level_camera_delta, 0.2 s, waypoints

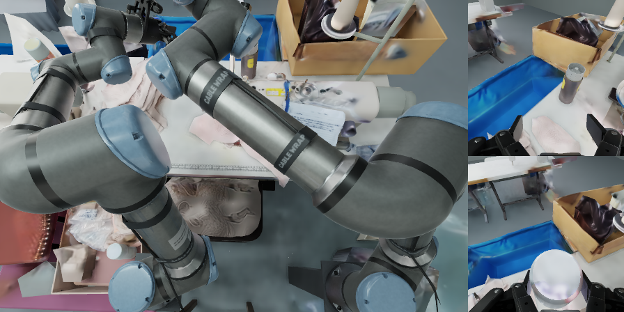R -11 514 644, 26 71 65, 93 0 -37, 66. L -176 647 686, 64 61 46, 64 -9 -76, 87. Camera 911, -1 93 37, 100 1 0

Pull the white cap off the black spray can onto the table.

R446582554501529499460 L396460476490472505501
